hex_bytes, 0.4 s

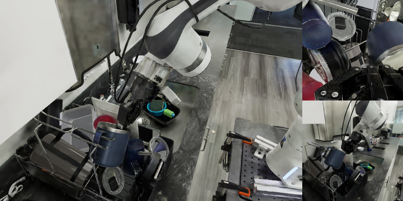R -91 432 387, -50 70 -51, -24 -68 -70, 7. Camera 705, 0 63 77, 100 0 0

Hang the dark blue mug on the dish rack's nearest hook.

8047E683F7907F8824FFF
